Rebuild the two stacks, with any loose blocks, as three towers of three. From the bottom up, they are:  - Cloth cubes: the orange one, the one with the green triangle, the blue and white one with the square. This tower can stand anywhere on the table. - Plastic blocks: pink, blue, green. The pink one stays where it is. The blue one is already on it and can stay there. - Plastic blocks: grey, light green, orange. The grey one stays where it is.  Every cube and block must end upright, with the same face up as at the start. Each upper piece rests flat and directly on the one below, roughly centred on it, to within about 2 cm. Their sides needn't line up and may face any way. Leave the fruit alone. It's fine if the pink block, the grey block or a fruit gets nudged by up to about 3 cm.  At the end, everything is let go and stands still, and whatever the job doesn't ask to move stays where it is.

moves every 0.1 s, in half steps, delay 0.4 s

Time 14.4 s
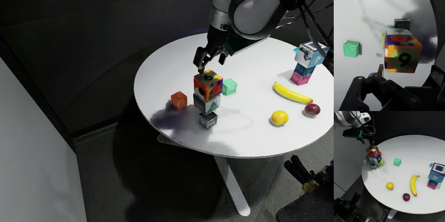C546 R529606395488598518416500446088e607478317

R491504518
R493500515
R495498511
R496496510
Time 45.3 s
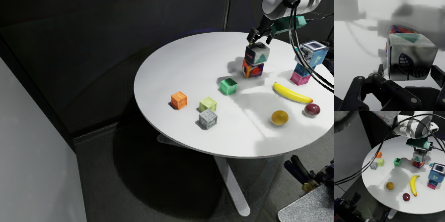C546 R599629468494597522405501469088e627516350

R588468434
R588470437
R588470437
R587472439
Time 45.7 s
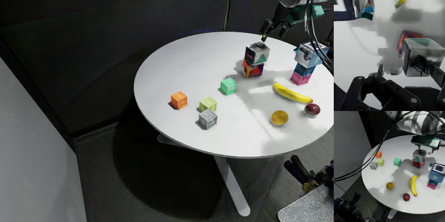C546 R611621465494598521405501470088e632507347

R583474441
R577476444
R565478448
R553480453
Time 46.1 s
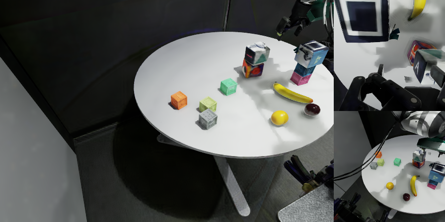C546 R625619460494598520405501469088e638501344

R537482459
R529486464
R523490467
R522492469
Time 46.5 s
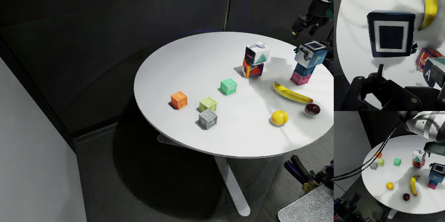C546 R637617456494598520405500469088e644496341

R521492470
R520492472
R520490472
R520490472
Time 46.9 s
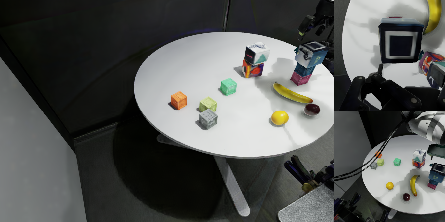C546 R642617453494598519405500469088e646495340

R514488473
R509488477
R504488479
R501486479
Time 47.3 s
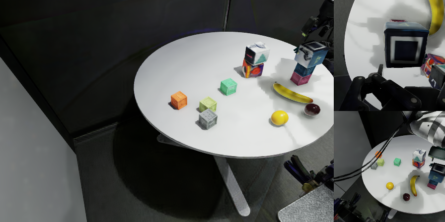C546 R645618452494598519405500469088e647494339

R501486479
R503486480
R502490478
R502496478
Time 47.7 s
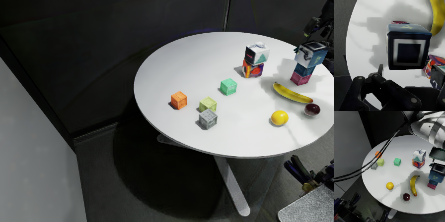C546 R646618452494598519405500469088e648494339

R500502481
R499506490
R499506497
R501506503
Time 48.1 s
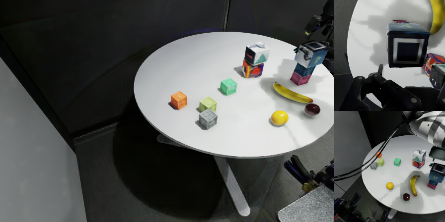C546 R646616451494598521405501469088e648492338

R501504506
R500502507
R500502507
R500502507
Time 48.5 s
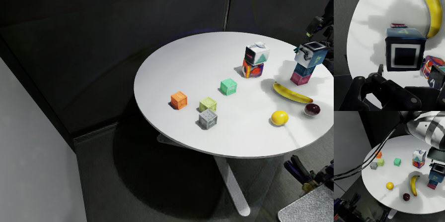C546 R646616448494598521405501469088e648491337

R500502507
R500502507
R500502507
R500502507
R506510499
R509516489500498500500
R507536488
R507552488
R504564490
R503570492
R503564492
R504556490
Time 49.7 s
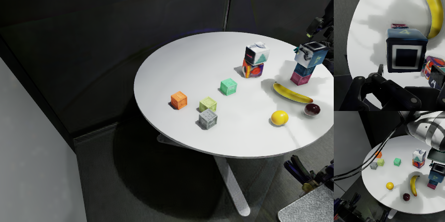C546 R647617448494598521405501469088e648491337

R506536494
R504520498
R506510499
R504504500
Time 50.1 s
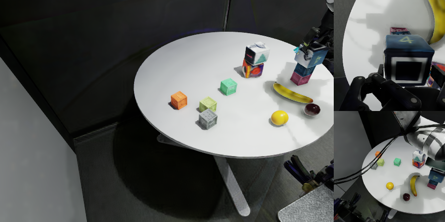C546 R646626447493598521405500469088e649495340

R504504500501498498460
R504504500501498498460
R504504500501498498460
R503504499500498500460
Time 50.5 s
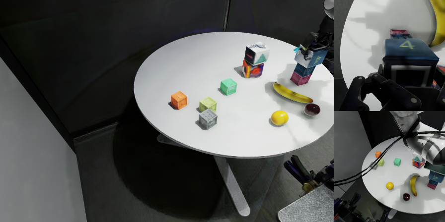C546 R647630446493598521405500469088e649497341

R501504498498498499460
R501504498498500499460
R501504498498500499460
R501504498
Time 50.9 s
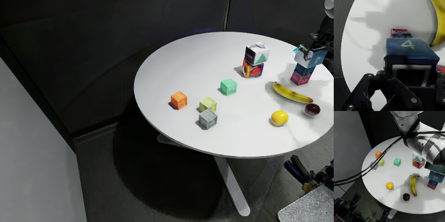C546 R647630447493597521405500469067e649497341

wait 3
R500488496
R500472493
R500448493
R500422493
R501426491
R499438490
R497456486
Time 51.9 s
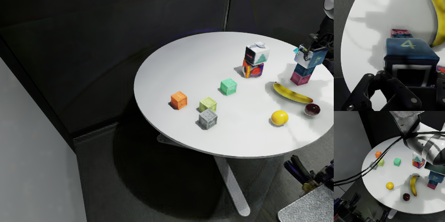C546 R647630446494598521405501468067e649497341

R496472483
R495480481
R495480481
R496480483
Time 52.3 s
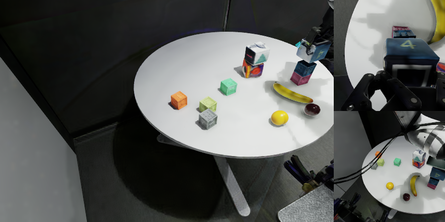C546 R648623448494597521405501468067e648494339

R497482486
R497486489
R497494493
R498500496
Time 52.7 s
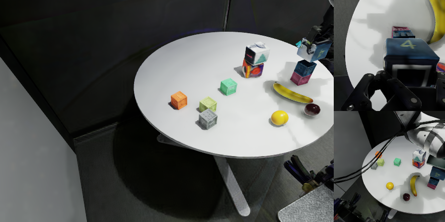C546 R647622447494598521405501468067e648493338

R497504501
R498504503
R499504506
R499502506
